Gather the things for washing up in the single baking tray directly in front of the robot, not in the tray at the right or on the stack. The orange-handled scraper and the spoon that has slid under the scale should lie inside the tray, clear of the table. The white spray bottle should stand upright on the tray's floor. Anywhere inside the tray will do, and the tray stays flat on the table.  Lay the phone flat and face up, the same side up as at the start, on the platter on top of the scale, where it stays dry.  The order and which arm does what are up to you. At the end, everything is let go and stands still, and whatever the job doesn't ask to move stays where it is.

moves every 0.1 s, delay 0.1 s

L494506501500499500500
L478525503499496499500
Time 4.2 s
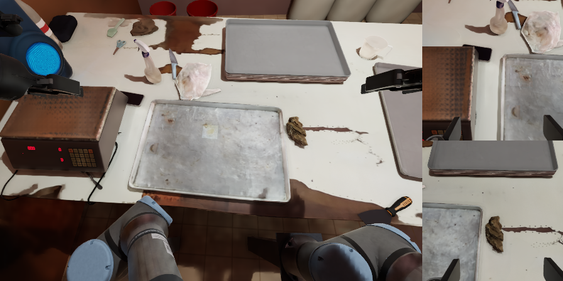C564 R596589322502587550600499497088 L413592325502587549600500497087

L454552505498492499500
L428585502497487498500
L408618493497482497500
L424600491497485497500
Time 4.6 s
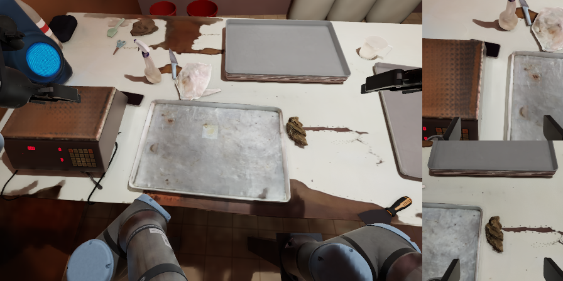C564 R596589322502587550600499497088 L400606326499588548600499505087

L421619477497482496500
L445588479498486497500
L442608465498483497500
L446624451498480496500
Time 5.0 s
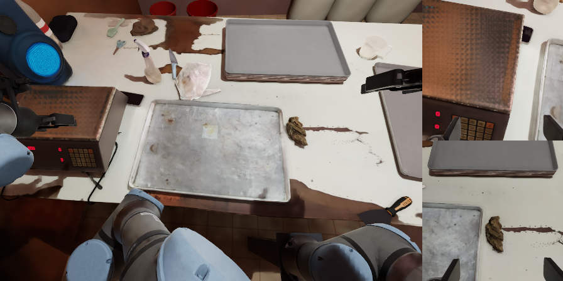C564 R596589322502587550600499497088 L383632321495589545598496519087

L459603457498484497500
L467612448498482496500
L480611444498481496500
L491609442499481495500
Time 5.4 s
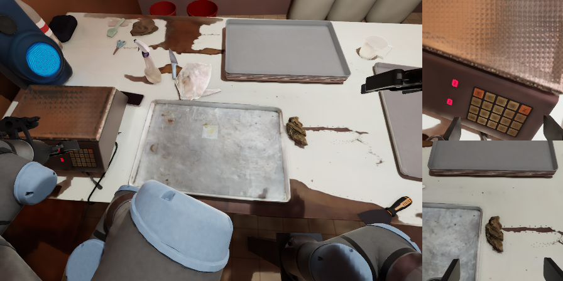C564 R596589322502587550600499497088 L372659310491590542594494534087

L500597447499482496500
L506574459499486496500
L507548473500491498500
L506527485500494498500
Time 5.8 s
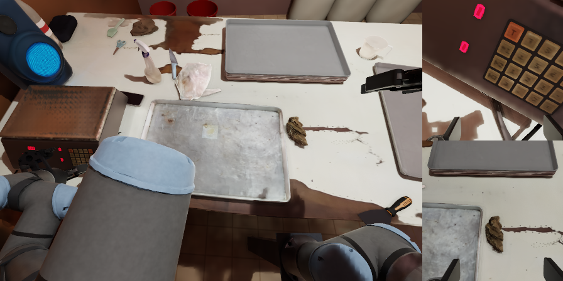C564 R596589322502587550600499497088 L372681298488591540588491546087

L503514492
L502506496
L501503498
hold
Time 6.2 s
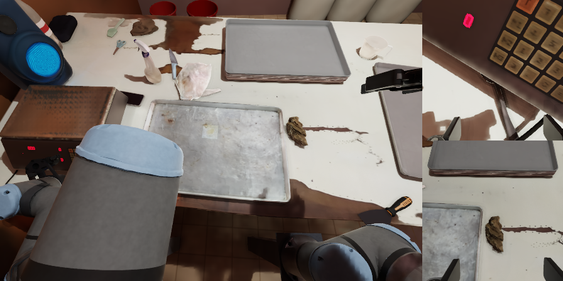C564 R596589322502587550600499497088 L373684296488591540587490549087

hold
hold
hold
hold
L499501501500501501460
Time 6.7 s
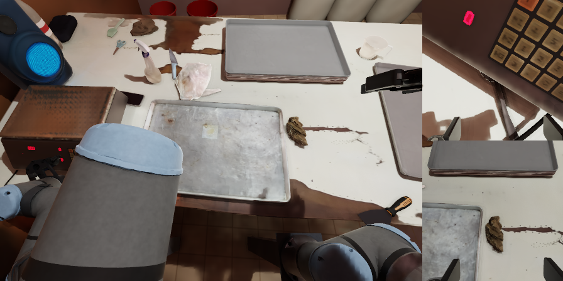C564 R596589322502587550600499497088 L373685296488591540587490549087

L500502502500502501460
L500505503500502500460
L501507503500503500490
L501508504500503500460
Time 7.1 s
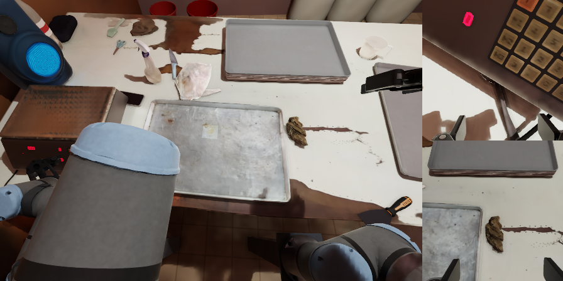C564 R596589322502587550600499497088 L372685296488591540587491548063

L502509504500503500464
L502512505500502500479
L503516506500502500480
L503519507500501500485
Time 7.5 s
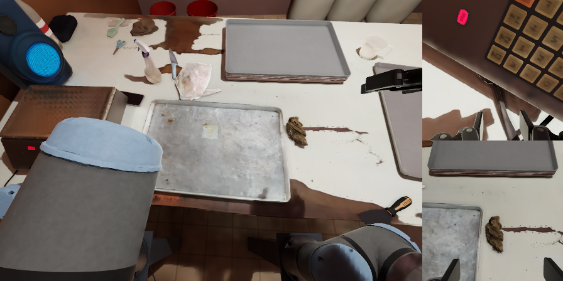C564 R596589322502587550600499497088 L373687297489591540588491546033

L503516506500500500495
L503517506
L504518506
L503515505
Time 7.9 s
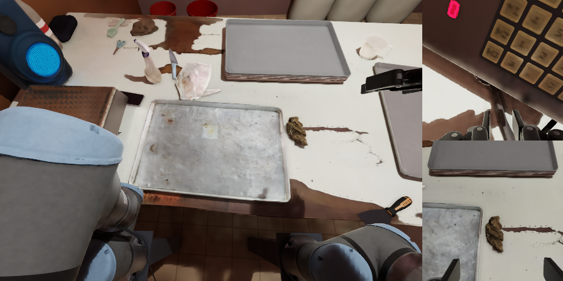C564 R596589322502587550600499497088 L373692299488591541588491546027

L503512504
L502509503
L502506502
L501505501
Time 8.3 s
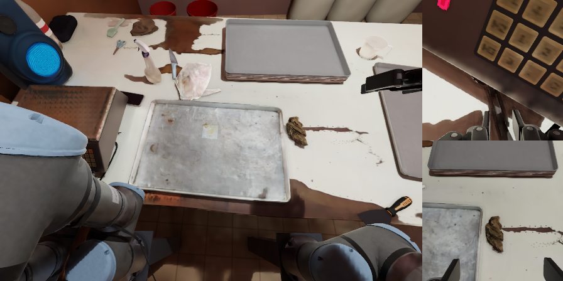C564 R596589322502587550600499497088 L374694300488591541588491546027

L501503501
L501502500
hold
hold
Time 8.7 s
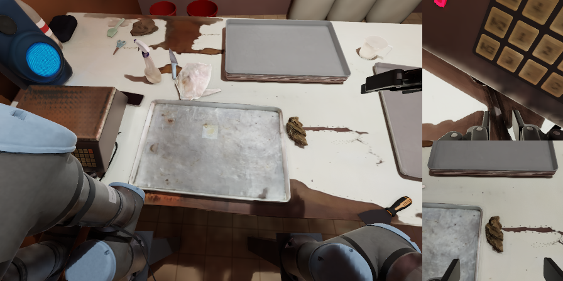C564 R596589322502587550600499497088 L374695300488591541588491546027

L500501500500500499473
L500500500500500499473
L500500500500500499473
hold
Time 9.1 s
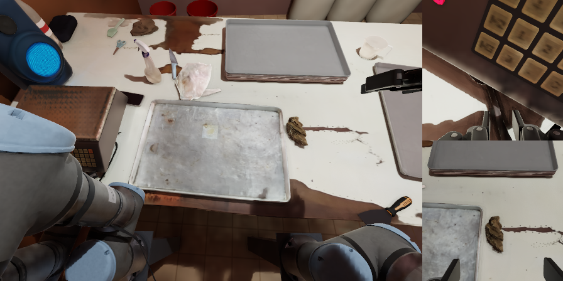C564 R596589322502587550600499497088 L374695300489591540588490546019

L499499500500500500481
L499499500500500501490
L493499500500500501490
L487499500500500501490
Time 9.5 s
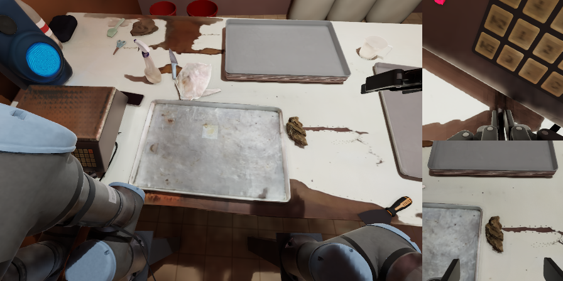C564 R596589322502587550600499497088 L374695300489591540588490546010

L482499500
L478500500
L477500500
L479500500
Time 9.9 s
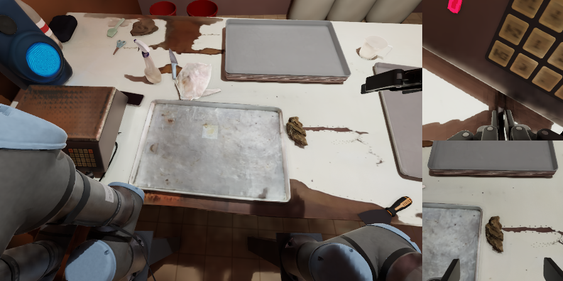C564 R596589322502587550600499497088 L370695300489591540588491546010

L482498495
L485497490
L487496485
L488495482
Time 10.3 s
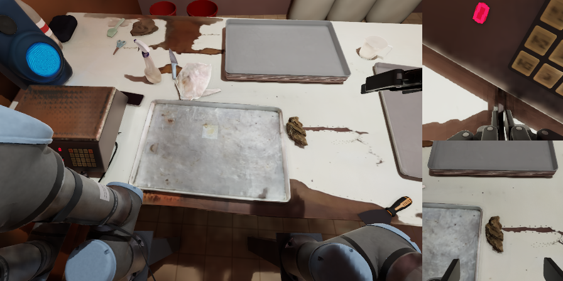C564 R596589322502587550600499497088 L365694298489591540588491546010

L488494480
L489494479
L489494479
L490495481
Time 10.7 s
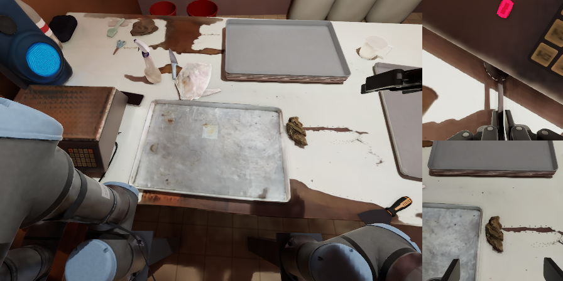C564 R596589322502587550600499497088 L362693294489591540588491546010

L492496480
L493497479
L495497478
L496498477
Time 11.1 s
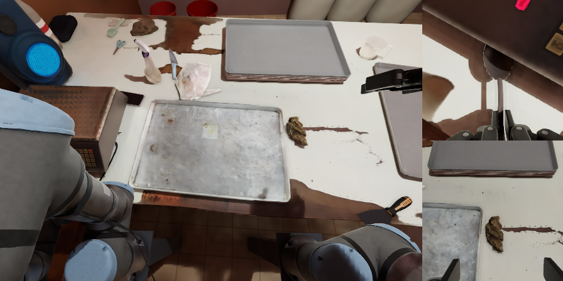C564 R596589322502587550600499497088 L360692289489591540588491546010

L497498476
L497499476
L497499476
L498500481
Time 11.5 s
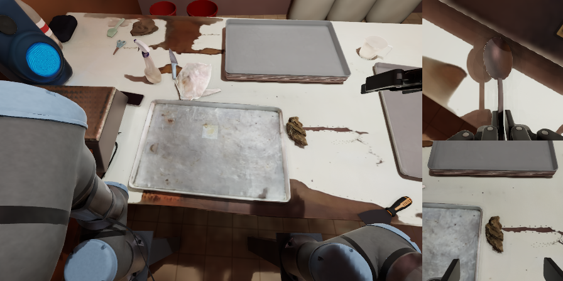C564 R596589322502587550600499497088 L359691283488591540588491546010

L500479484
L502458486
L513445501
L524438514
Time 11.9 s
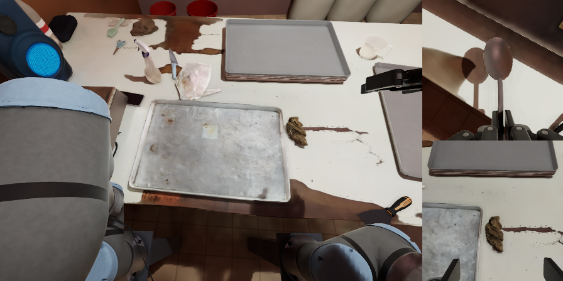C564 R596589322502587550600499497088 L359685279489591540588491546010

L537439529
L545442539
L549445545
L552447547
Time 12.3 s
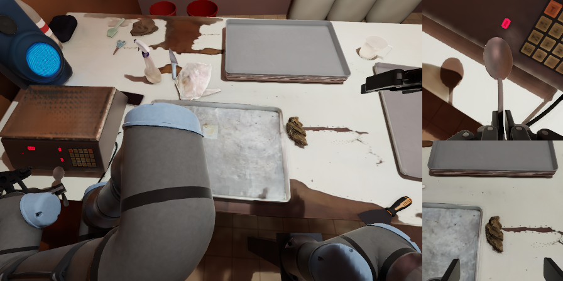C564 R596589322502587550600499497088 L367671286489591540588491546010

L552447549
L553447549
L553447550
L553448550
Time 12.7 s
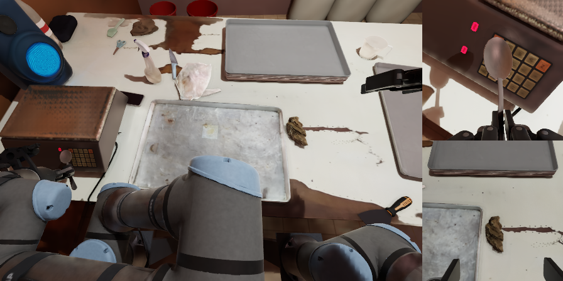C564 R596589322502587550600499497088 L380658298489591540588491546010

L552448550
L552447550
L552447550
L552447550
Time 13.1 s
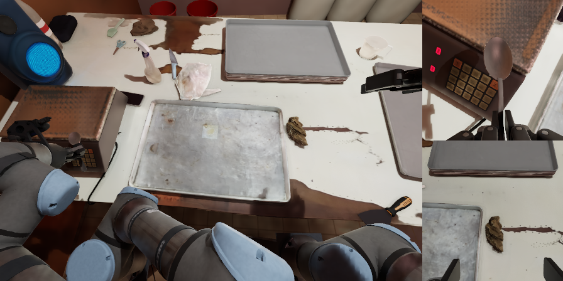C564 R596589322502587550600499497088 L392645310489591540588491546010

L539460538
L527473527
L515485516
L508493508
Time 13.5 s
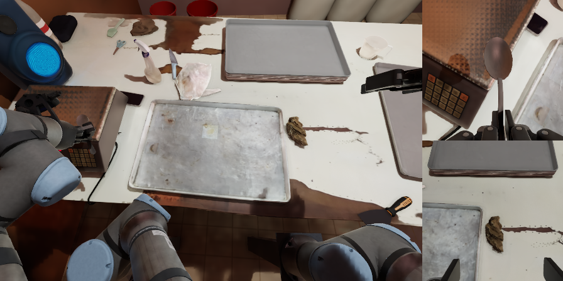C564 R596589322502587550600499497088 L401636319489591540588491546010

L503497504
L501499502
hold
hold
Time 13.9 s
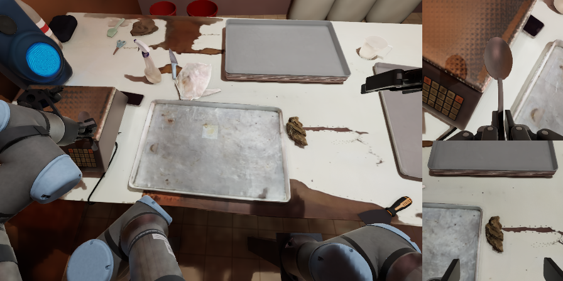C564 R596589322502587550600499497088 L402635320489591540588491546010

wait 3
L500503502
L502507508499501499490
L505516519
L511526531498501499490
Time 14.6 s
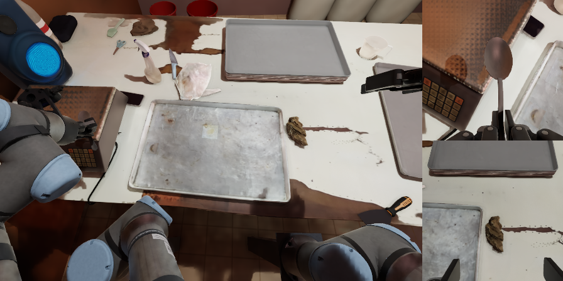C564 R596589322502587550600499497088 L402636321489591540588491546010

L519537543497500499490
L530549553497500499490
L543561560
L558572562
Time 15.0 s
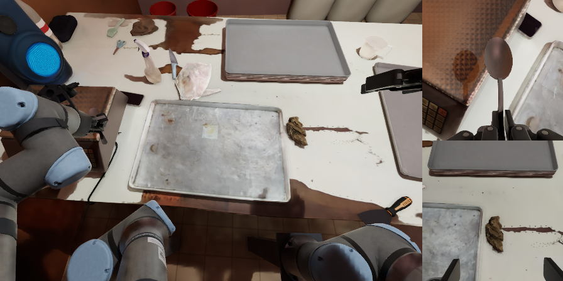C564 R596589322502587550600499497088 L406645332490592538589491546010

L572581560
L585587553
L569568537
L574569528
